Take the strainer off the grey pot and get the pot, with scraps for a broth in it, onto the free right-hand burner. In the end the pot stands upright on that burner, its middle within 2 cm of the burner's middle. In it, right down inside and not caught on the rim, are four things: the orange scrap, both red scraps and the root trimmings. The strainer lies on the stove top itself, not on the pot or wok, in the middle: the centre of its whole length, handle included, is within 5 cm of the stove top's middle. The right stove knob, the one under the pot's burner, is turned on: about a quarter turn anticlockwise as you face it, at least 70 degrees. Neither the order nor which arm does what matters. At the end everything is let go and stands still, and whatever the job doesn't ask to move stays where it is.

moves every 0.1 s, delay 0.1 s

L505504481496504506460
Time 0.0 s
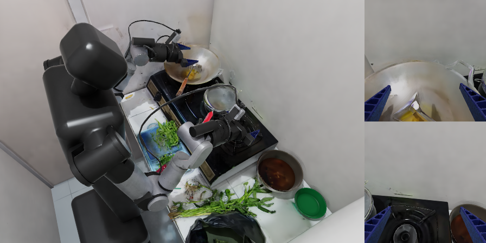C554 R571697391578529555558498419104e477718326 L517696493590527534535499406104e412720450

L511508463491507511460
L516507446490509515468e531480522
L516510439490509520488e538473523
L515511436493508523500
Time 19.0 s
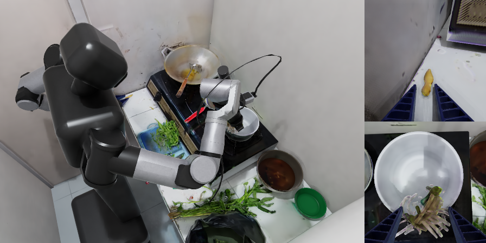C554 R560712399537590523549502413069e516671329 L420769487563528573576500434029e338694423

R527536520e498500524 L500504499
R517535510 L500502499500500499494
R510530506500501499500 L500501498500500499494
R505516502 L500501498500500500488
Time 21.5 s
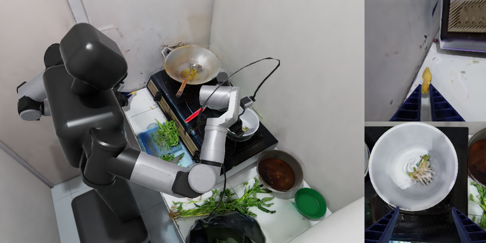C554 R555712390535590527553504416079e514669317 L427763488551542575575521437014e342696412

R463536454498498500494 L509491499502504520500e498507534
R463539456499498500494 L510491498502506522500
R464541457499498500488 L511491497502506522500
R465542458499499501488 L511491498501507523500
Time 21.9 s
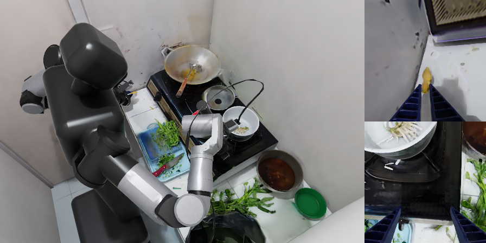C554 R541725372536589527555503417073e505669293 L429761487540555573560544433014e342699423

R464543460499499501488 L511491497500508523500
R464544460499499500488 L511490498500509522500
R462545460499499501488 L511491498499510521500
R461546460498499502488 L510491499499510521500
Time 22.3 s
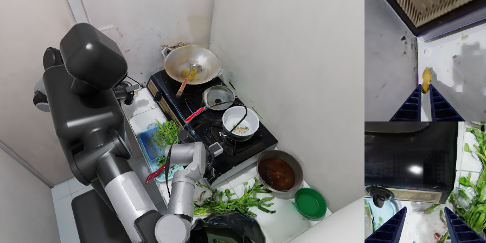C554 R529742356537589528556502417056e492665277 L432760485527568568532560427014e351708433

R464542464498499501488e470498480 L510491501498511521500
R466538467498499501488e471502483 L510491500497512521500
R472530473499500502488 L509489504497514519500e534516512
R478525477498501502492 L509490504496515518500e533514505
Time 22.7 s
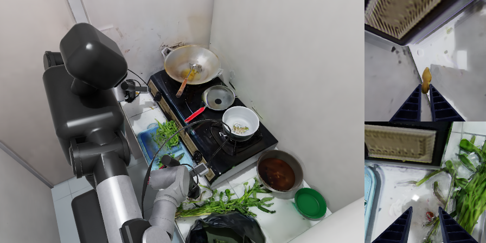C554 R517758342537589527558501418039e481663269 L435757485515578561498562421014e365716441

R489514486 L506492505495513515500
R494506495 L507492507495513512500
L503494510495516509500
L501494514495519506500e495494524
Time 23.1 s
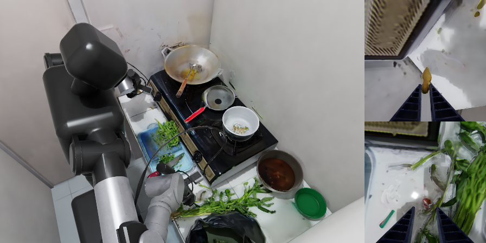C554 R513762338536590525557500418033e477664267 L438755486510585551466552421014e375721437

L499496522500521500500e463480531
L497499525504522494500
L490505520507517492500
L489507517510512491500e441460495
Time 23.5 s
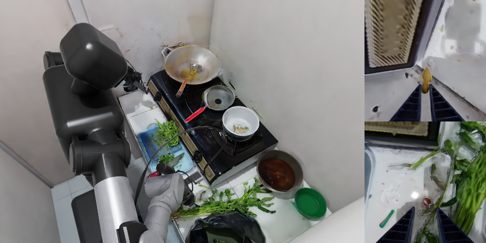C554 R513763338536590525557500418033e477664267 L440755493529584546445554436014e362714443

L490510510510510492500e452461497
L490511507510509494500
L492510504509506496500
L492510503508504497500
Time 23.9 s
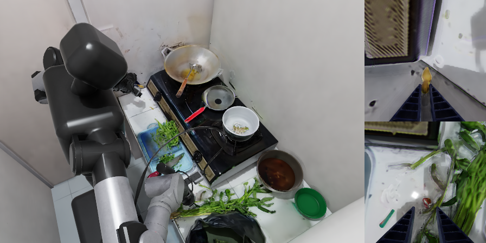C554 R513763338536590525557500418033e477664267 L438758498546571553445570454014e345701439

L496506501504502498500e492490502
L496503500e495492510
hold
hold
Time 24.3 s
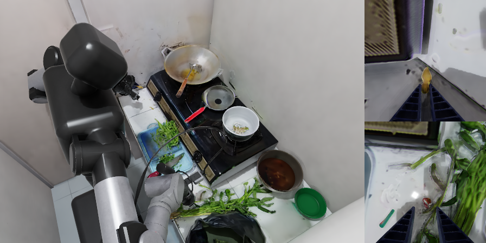C554 R513763338536590525557500418033e477664267 L436760499549568555446573458014e343699437

hold
hold
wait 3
R501506499 L506500505
R502512499 L512500508
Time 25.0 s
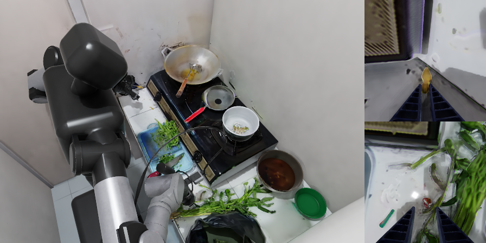C554 R513763338536590525557500418033e477665267 L436760499548568556445573459014e343699438

R503513500 L519500511
R503512502 L522501513e517508529
R503510502 L524501513e518507532
R502508501 L524502512
